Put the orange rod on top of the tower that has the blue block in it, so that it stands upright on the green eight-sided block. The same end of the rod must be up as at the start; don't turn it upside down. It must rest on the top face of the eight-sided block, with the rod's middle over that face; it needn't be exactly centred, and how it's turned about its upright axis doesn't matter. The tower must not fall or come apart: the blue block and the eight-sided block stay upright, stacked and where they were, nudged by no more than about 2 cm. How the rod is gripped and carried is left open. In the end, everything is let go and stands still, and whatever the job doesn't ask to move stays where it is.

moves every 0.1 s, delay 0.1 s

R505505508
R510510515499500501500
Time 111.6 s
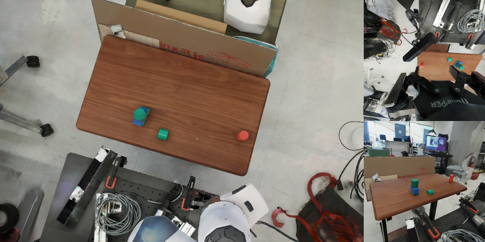C584 R526733231509599513402506520088e450655127

R517517525498500501500
R522522533498500502500
R525525539497500502495
R527526541497500503495
R527527541497500503495
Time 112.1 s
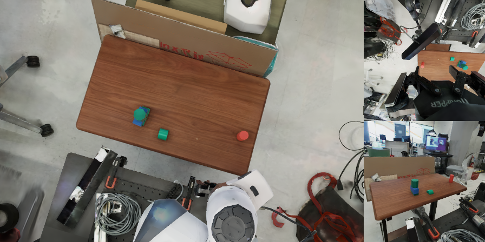C584 R531741239508599511402506520083e455651137

R528528541498500503500
R527528540498500502500
R527529539498499502500
R526530537498499502500
R526531537498499502500
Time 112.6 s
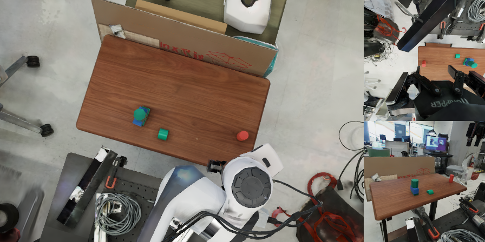C584 R538752251505600507402503521082e464649156

R526533536498499502495
R526534536498499502495
R525535535498499501494
R525536534498499501500
R523537533498499501500
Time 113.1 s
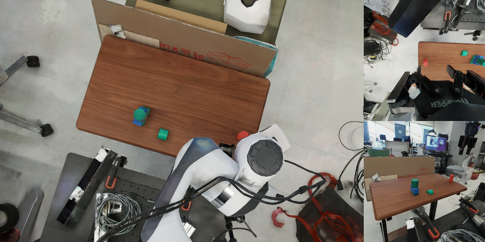C584 R544765261503600504402502521075e471651174

R523538532498499501500
R522539531498499501500
R520538529
R516528524499499501500
R514525521499499501495
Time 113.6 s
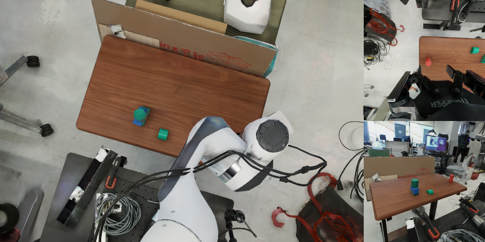C584 R549780268501600501402501521075e476657190

R512521519
R511519517
R510517516
R509512513
R509510512
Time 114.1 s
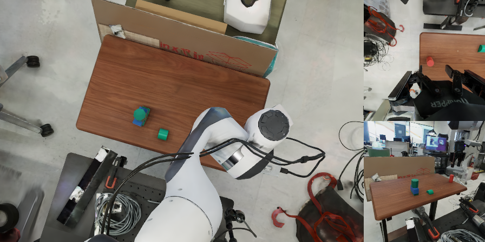C584 R551787271500600499402501520070e479661197

R508509511
R507509510
R507509510
R506509510
R506508509
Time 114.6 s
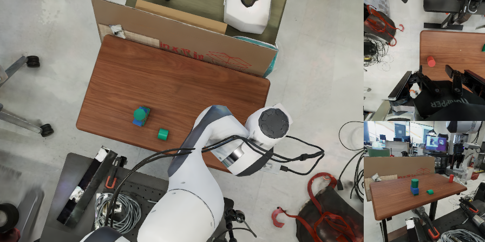C584 R552790273500600499402501520070e480663200

R506505509
R506503508
R505501508
R505500508
R504500508
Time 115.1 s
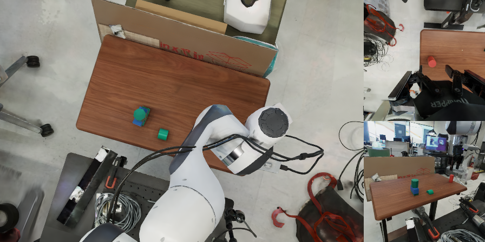C584 R553792273501600499402501520070e481664201

R504500507
R504500506
R503500504
R502500502
hold
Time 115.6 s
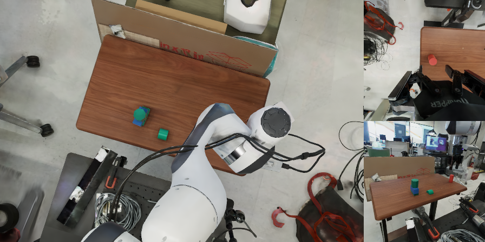C584 R554792275500600500402500520070e482665202

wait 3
R497513498
R495524496
R495527495
R495530494
R496526495
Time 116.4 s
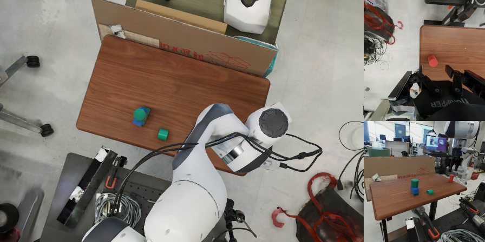C584 R553798275500600500402500520070e483667204

R497522496
R497518496
R497515496
R497511497
R498509497
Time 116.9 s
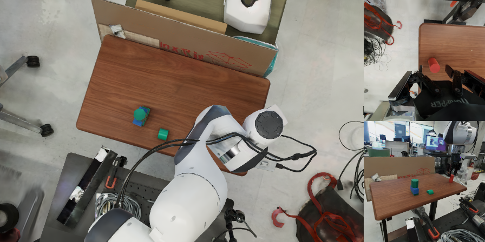C584 R553806274500600500402500520070e484670207

R498508497
R498509497
R498510497
R498507497
R498504497
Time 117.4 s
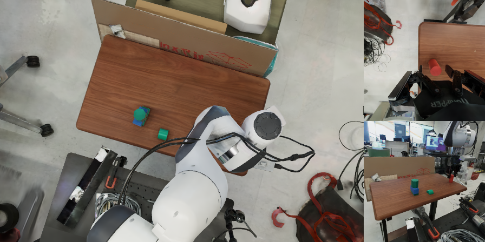C584 R553809274500600500402500520070e485672208

R498501498
R498500498
R498499498500500500460
R498500498499500500460
R498500498499500500460
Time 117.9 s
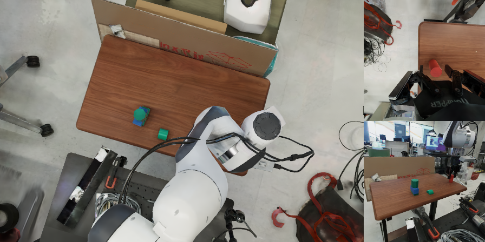C584 R553809274500600500402500520057e485672209

R498500498499500500460
R498500498499500500460
R498499498499500500463
R499499498499500500471
R499499498499500500471
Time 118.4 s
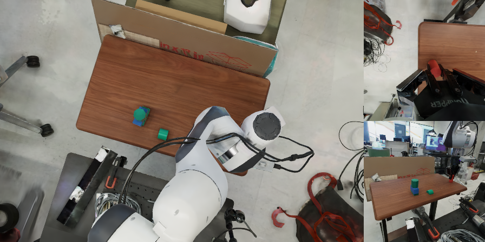C584 R553810274500600500402500520030e485672209

R498499498499500500471
R499499498
R499499498
R499499498
R498499498
R499499498
R499499498
R499499498
R499499498
R499499498
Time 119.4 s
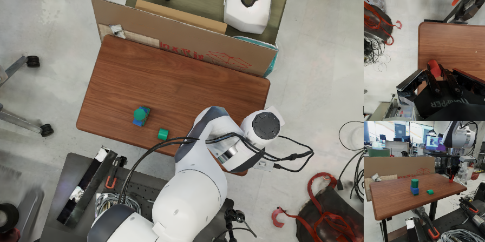C584 R552809274500600500402500519030e485672209

hold
hold
hold
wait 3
R498482502
R495466503
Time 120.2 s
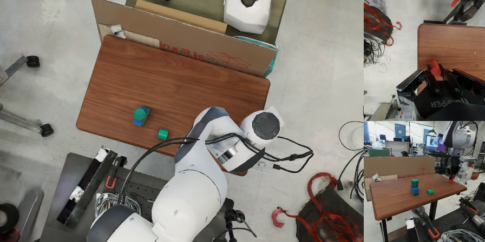C584 R552809273500600499402500520030e484670207

R480455506
R466450508
R456459508
R452469508
R452478506
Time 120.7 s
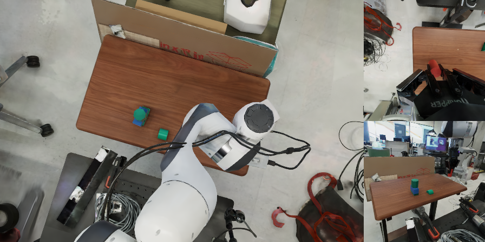C584 R541794277500600499402500520030e478664201

R454484506
R455486506
R455487507
R455487508
R454487509
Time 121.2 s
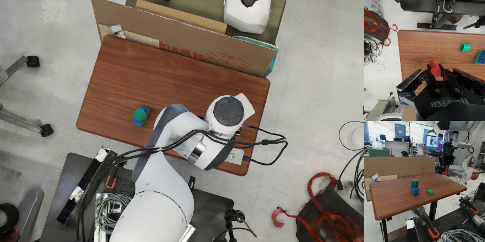C584 R524789279500600498402501520030e471658196

R454488510
R454489510
R454489510
R454490510
R454490510
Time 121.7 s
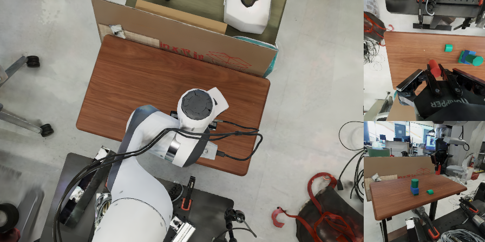C584 R507786282500600499402501520030e467655191

R454491510
R454492511
R454492511
R454493511
R456494511
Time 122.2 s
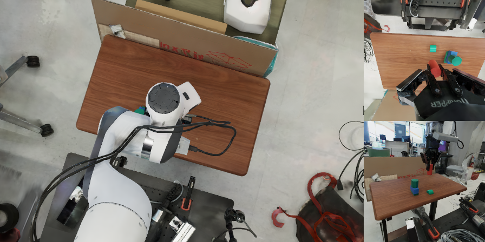C584 R489784285500600499402501520030e463654189

R468496509
R473497508
R477498507
R478499507
R479499507
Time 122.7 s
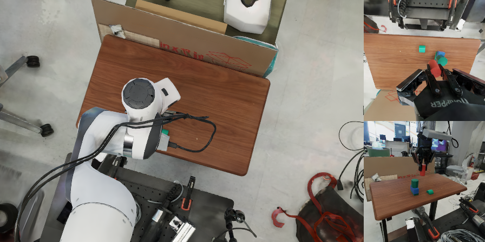C584 R478783287500600499402501520030e461654188

R484499506
R487500506
R489500506
R489501506
R489502506
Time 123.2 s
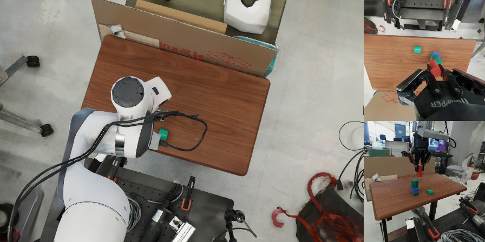C584 R473783287500600499402501520030e460654188

R489502507
R489503507
R492502507
R495502507
R497502507
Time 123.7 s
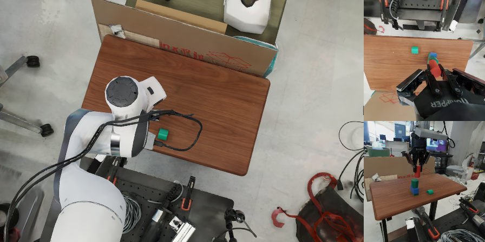C584 R470784287500600498402501520030e459654189

R498502507
R498502507
R499502507
R500502507
R501502507
R502501507
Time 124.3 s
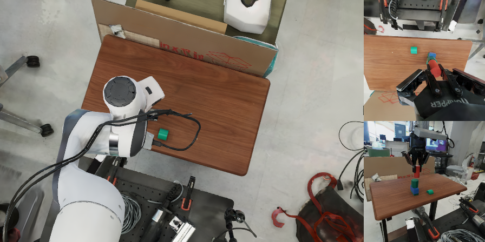C584 R469784288500600499402501520030e459654189

R502501505
R502501504
R501500502
hold
hold
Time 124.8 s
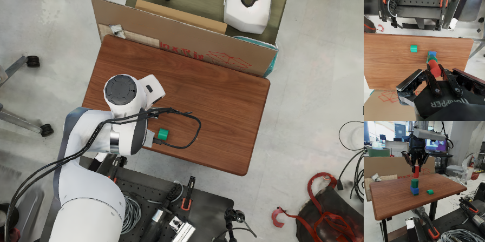C584 R469784289500600499402501520030e459654190

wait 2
R499502500
R498505501
R498507503
R498507502
R498508503
R498509503
R498509503
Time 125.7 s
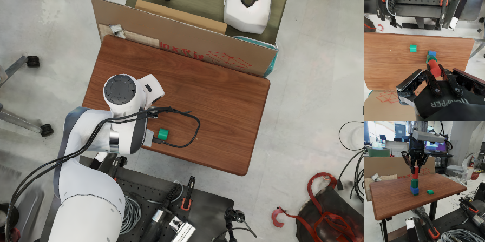C584 R469786290501600499402501519030e459655192

R498509503
R499509502
R499509502
R499509501
R500500500500500500490
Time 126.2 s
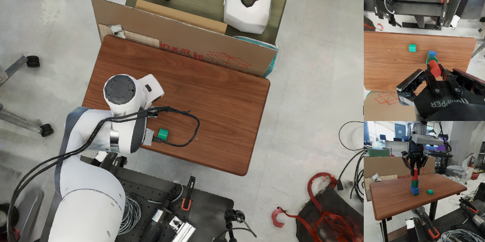C584 R469789290501600499402501519030e459656193

hold
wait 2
R500500500500500500525
R500500500500500500525
R500500500500500500525
R500500500500500500517
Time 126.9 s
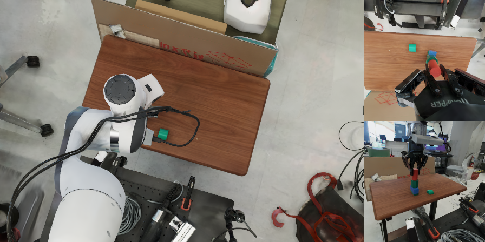C584 R469789290501600500402501519047e459656193

R500500500500500500508
hold
hold
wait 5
R500485500500500500516
R500470500500500500516
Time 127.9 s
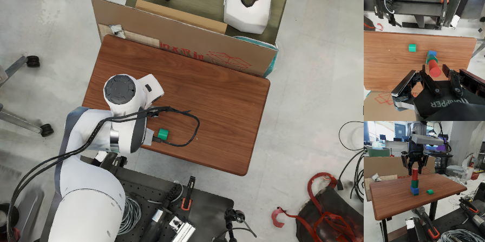C584 R469788291501600500402501519057e459655192

R500451498500500500513
R500436495
R500438492
R500445490
R500465489
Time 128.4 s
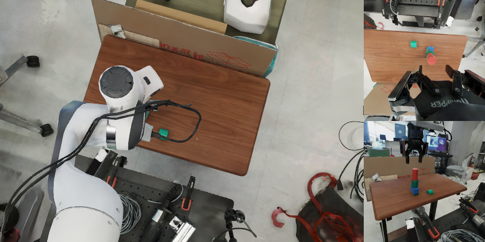C584 R469771293500600502402500519071e459653186

R500482489
R500493490497500499500
R500498491497500499500
R499498493
R499497496
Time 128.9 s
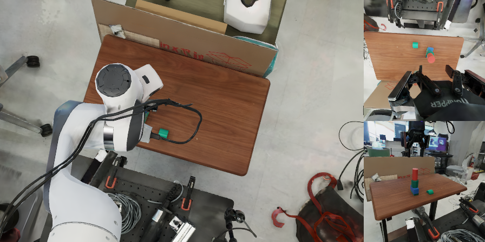C584 R469767291501600500402501519071e459651182

R498497497
R498497499
R499499499
hold
hold
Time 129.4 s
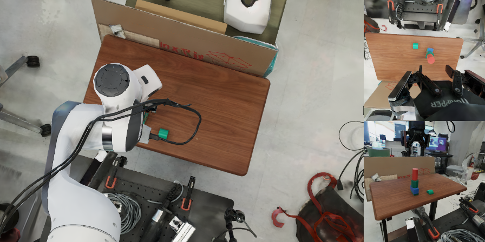C584 R469766291501600500402501519071e459651181

hold
hold
hold
hold
hold
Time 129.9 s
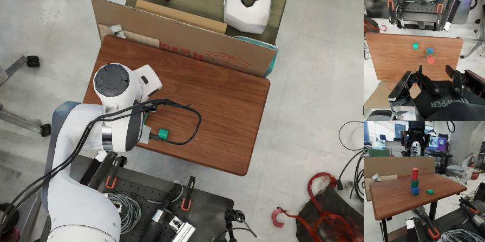C584 R469766290501600500402501519071e459651181

hold
hold
hold
hold
hold
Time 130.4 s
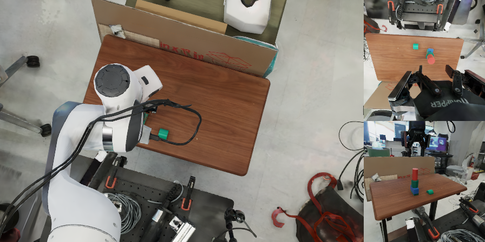C584 R469766290501600499402501519071e459651181

hold
hold
hold
hold
hold
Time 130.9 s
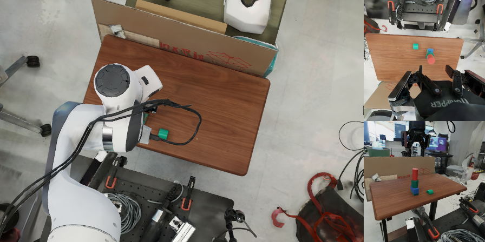C584 R469766290501600499402501519071e459651181

done
